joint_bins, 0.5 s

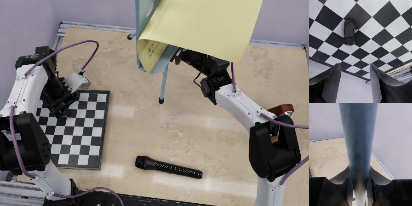R joints 27 123 91 42 -36 -4, 506 66 266, 44 89 14, 87 -46 16, 17. L joints 15 105 84 -70 0 59, 296 417 103, -3 0 -100, -69 -72 2, 45. Camera 0 32 918, 40 4 -91, 11 -99 0

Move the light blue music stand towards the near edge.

140 117 111 134 205 129 0 128 128 128 128 129 128 131
